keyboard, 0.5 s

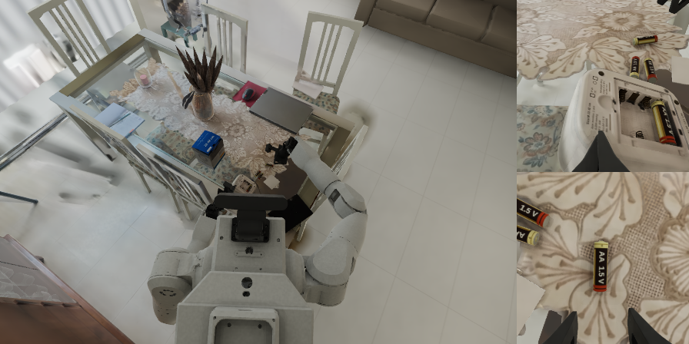R 129 1307 796, -37 92 10, 21 -2 98, 34. L -103 1308 621, 46 34 82, 87 0 -49, 0. Camera 1387, 2 88 48, 100 -2 0

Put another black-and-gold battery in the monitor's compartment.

R> a10 f38 w5 k1 e2 l1
